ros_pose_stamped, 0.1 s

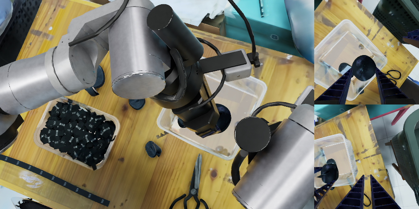R 314 -162 128, 25 6 -97, -29 -95 -13, 15. L 341 -48 108, 0 -35 -94, -76 -60 23, 54. Camera 198 -147 854, 17 26 -95, 35 -92 -19
right_pose: {position: {x: 0.3143, y: -0.1623, z: 0.1283}, orientation: {x: -0.979, y: 0.156, z: -0.121, w: 0.049}}
right_gripper: {position: 0.0151}
left_pose: {position: {x: 0.3410, y: -0.0482, z: 0.1076}, orientation: {x: 0.892, y: -0.414, z: 0.077, w: 0.162}}
left_gripper: {position: 0.0535}

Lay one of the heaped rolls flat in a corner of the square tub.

right_gripper: {position: 0.0144}
left_pose: {position: {x: 0.3413, y: -0.0479, z: 0.1065}, orientation: {x: 0.893, y: -0.415, z: 0.077, w: 0.158}}
left_gripper: {position: 0.0469}
